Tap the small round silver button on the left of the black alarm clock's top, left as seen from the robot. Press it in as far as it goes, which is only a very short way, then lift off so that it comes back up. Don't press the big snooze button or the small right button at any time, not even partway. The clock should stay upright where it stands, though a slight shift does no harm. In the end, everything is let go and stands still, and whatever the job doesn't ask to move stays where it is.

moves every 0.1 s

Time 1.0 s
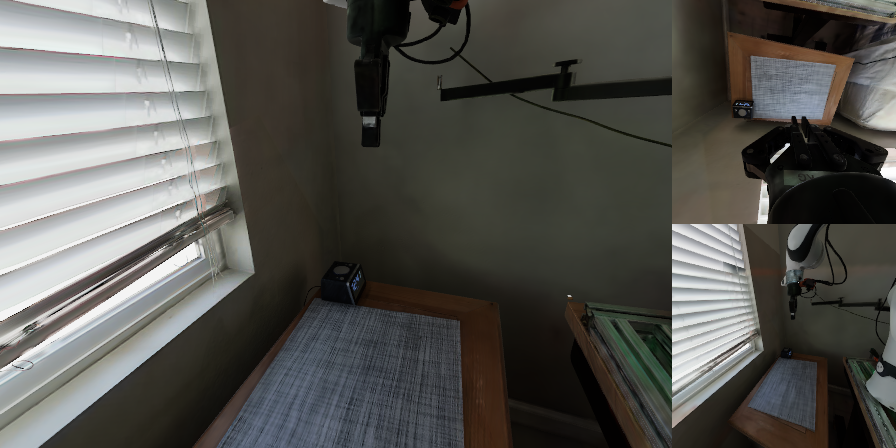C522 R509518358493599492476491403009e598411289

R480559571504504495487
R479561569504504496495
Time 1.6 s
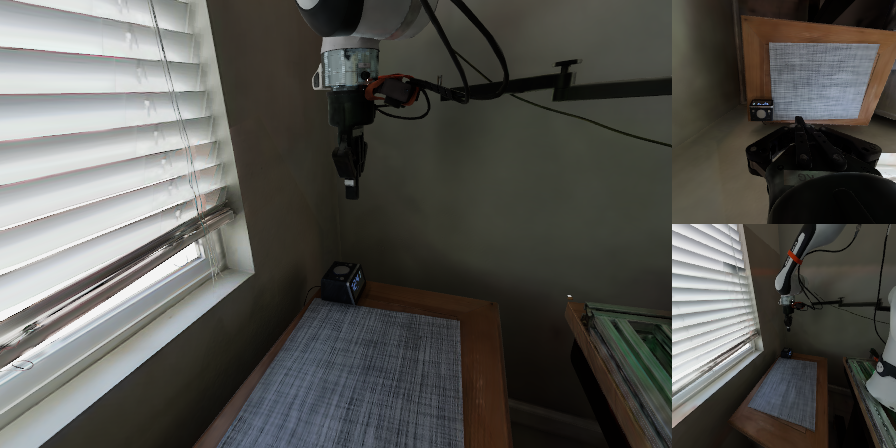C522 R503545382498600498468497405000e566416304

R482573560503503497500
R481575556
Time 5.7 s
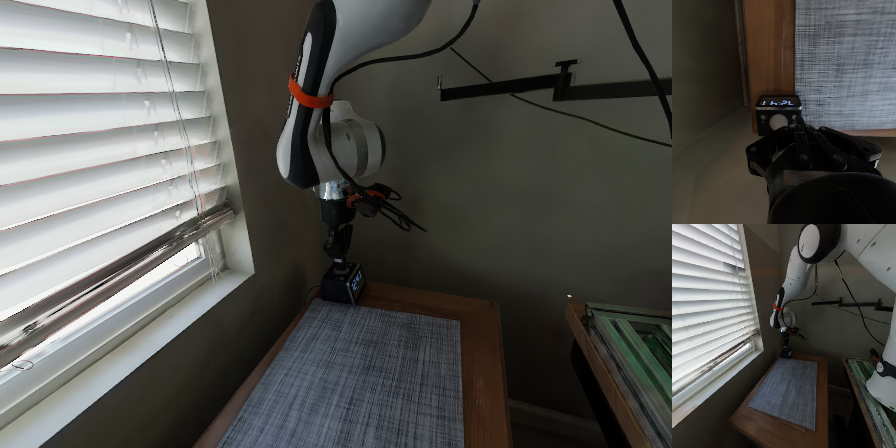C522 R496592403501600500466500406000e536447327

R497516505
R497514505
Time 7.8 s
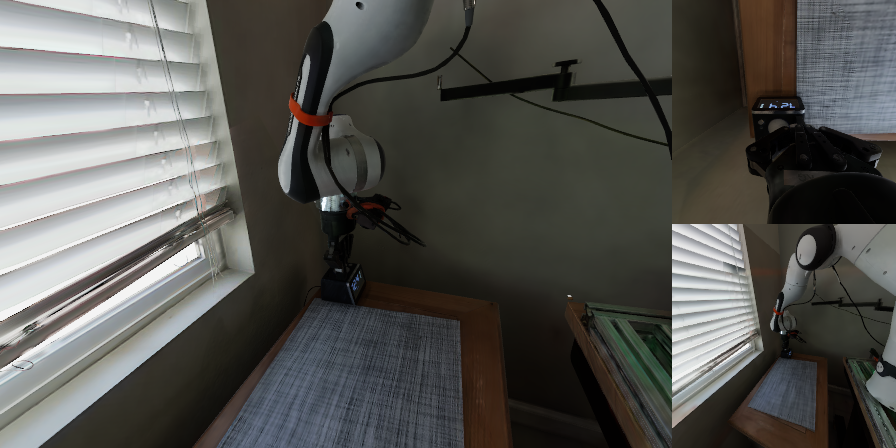C522 R495597403500600500466500406000e535451329

R502461498
R506442494
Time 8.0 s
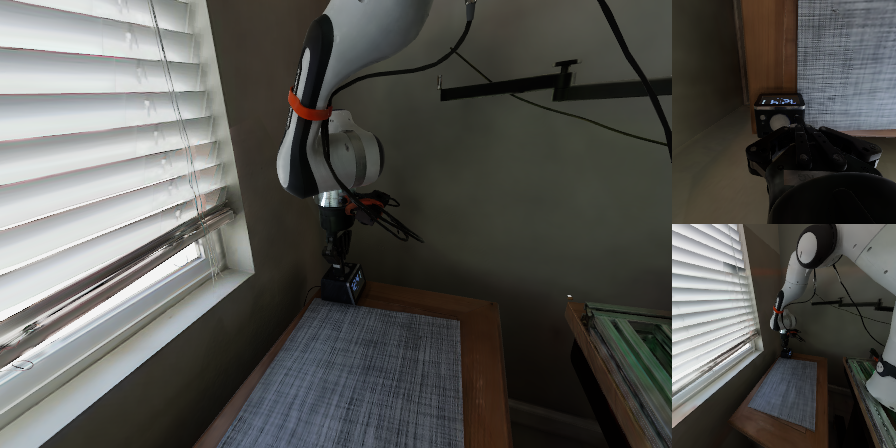C522 R494593404499600501465501406000e536449328

R514436487499499499540
R520436479498499498540
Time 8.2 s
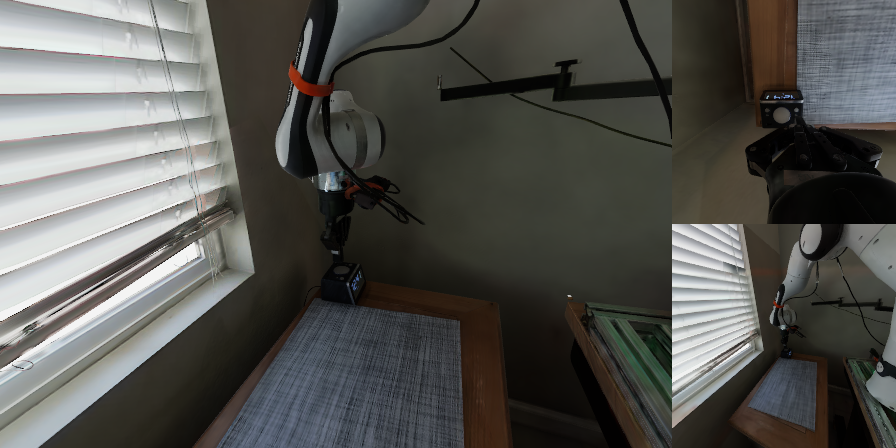C522 R494587405498600502466501406001e538445326

R519454479498499497540
R517473481498500497540
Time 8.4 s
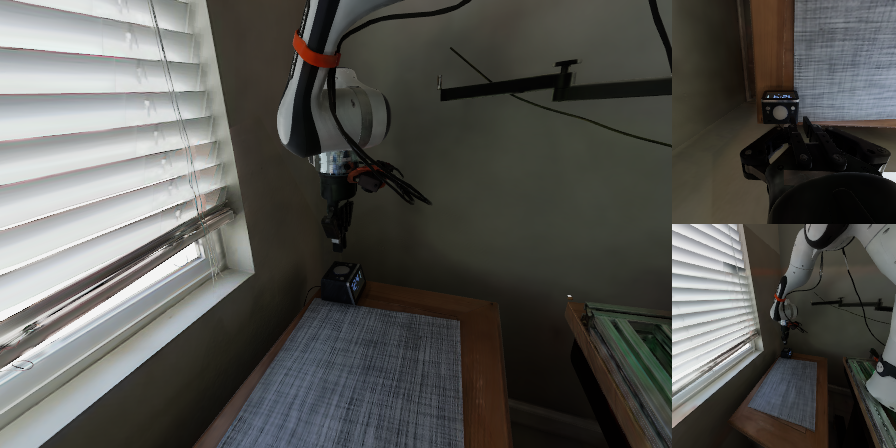C522 R496577403497600501466500406023e542438323

R514488485498500497540
R512497489499500496540
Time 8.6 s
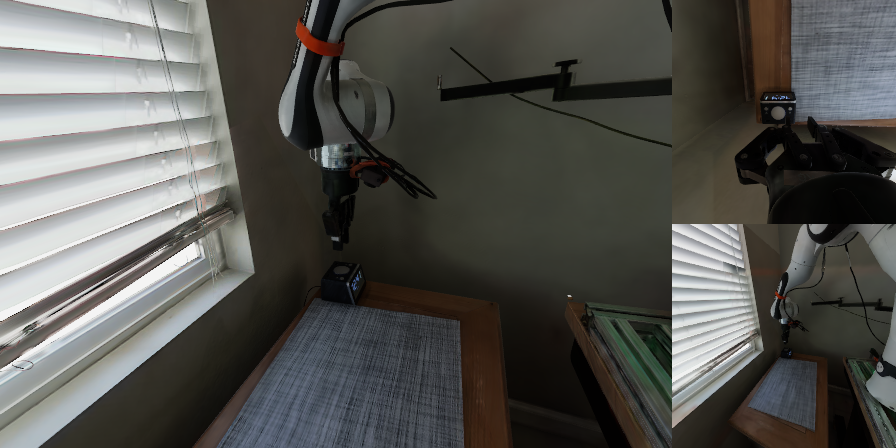C522 R496576401497600501466499406039e543436321

R511499492499500496540
R509498494499500496540
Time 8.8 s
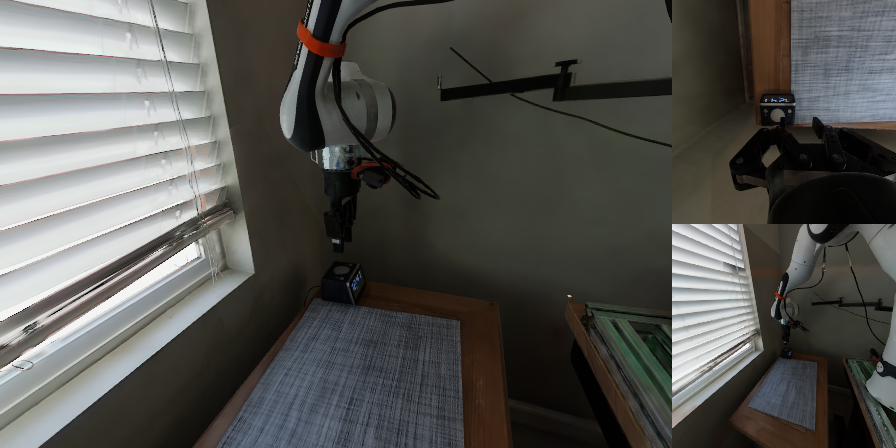C522 R498576400498600500467500406056e543436321

R506497495499501497534
R504496497499501498526
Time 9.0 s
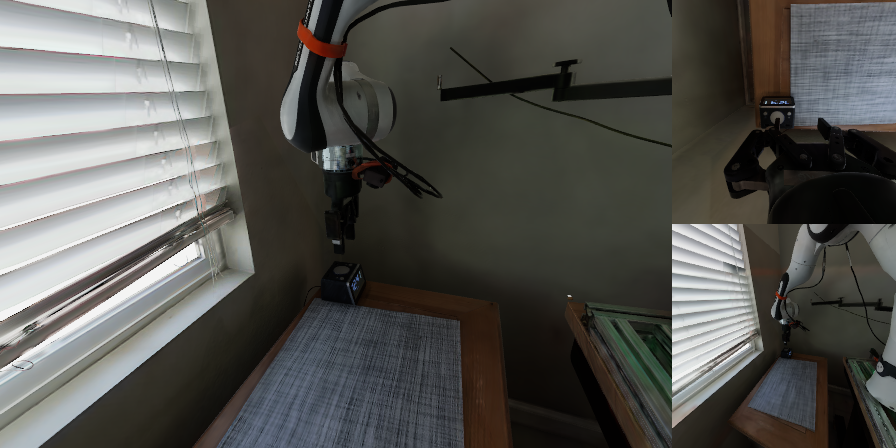C522 R499576400500600500467500406073e543436321

R502496498500501499518
R501498499500500500510
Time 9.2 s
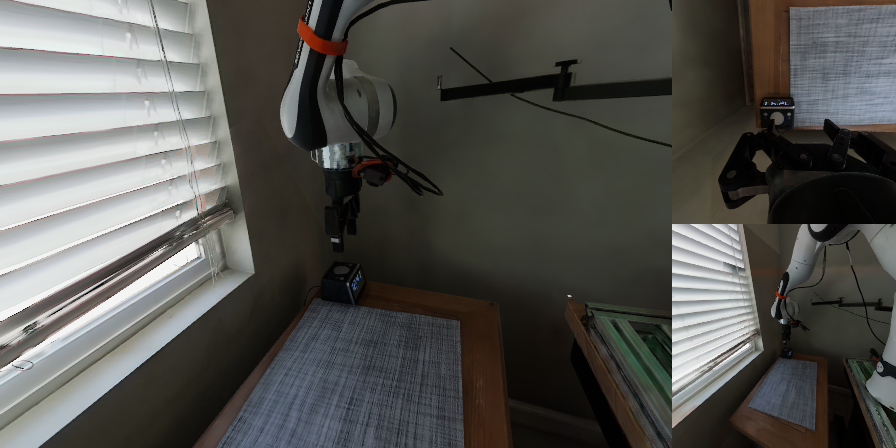C522 R499575399500600500466500406086e543435320

hold
hold
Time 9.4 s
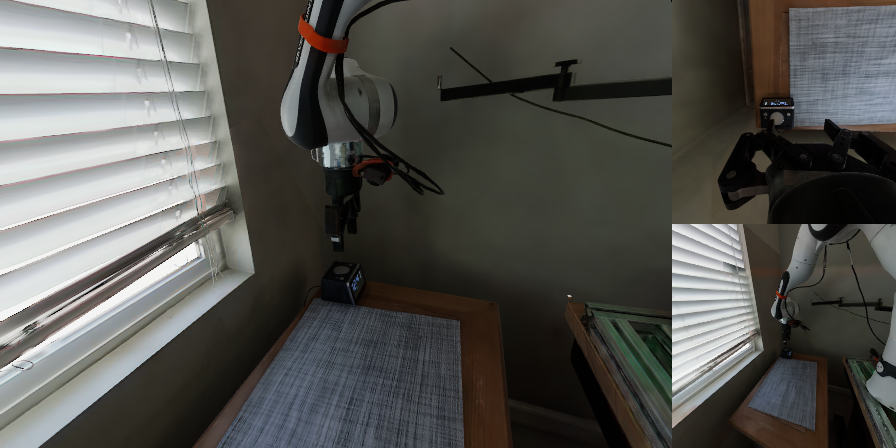C522 R499575399500600500466500406087e543435320

hold
hold
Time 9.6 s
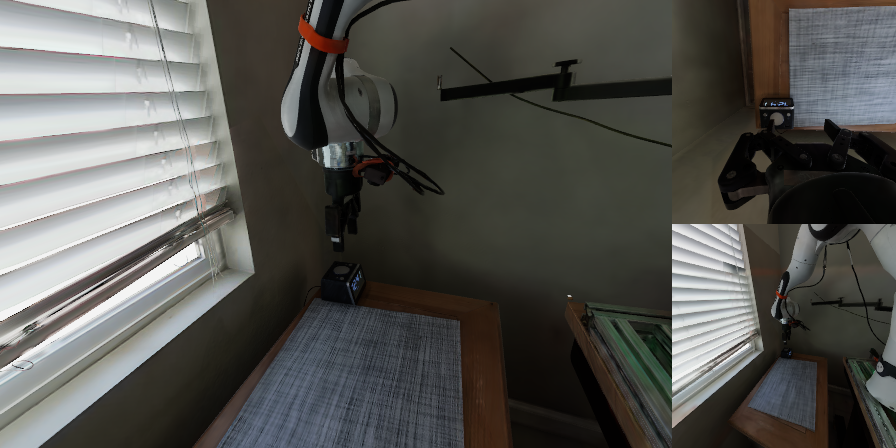C522 R499575399500600500466500406087e543435320

hold
hold
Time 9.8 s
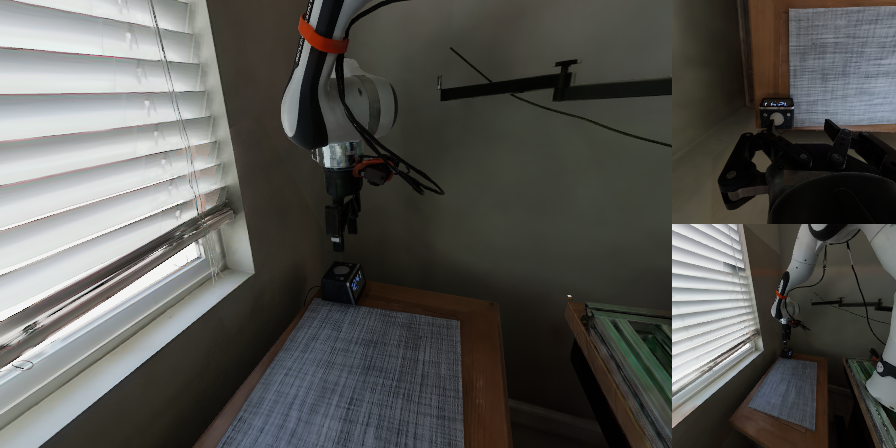C522 R499575399500600500466500406087e543435320

hold
hold
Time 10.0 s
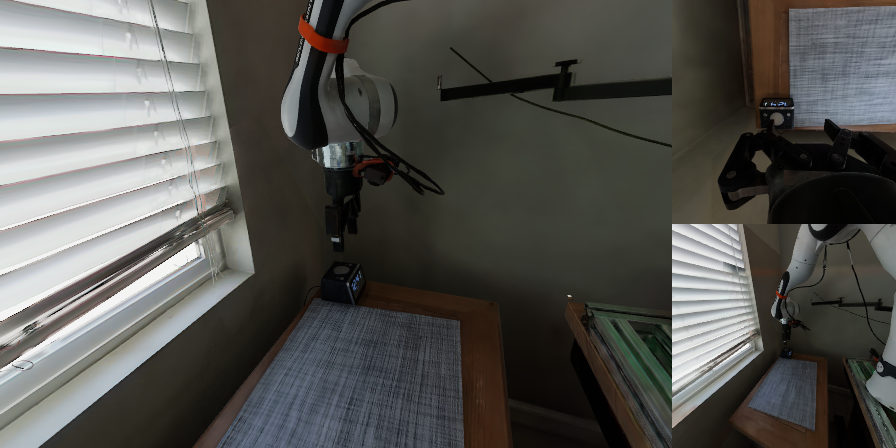C522 R499575399500600500466500406087e543435320

hold
hold
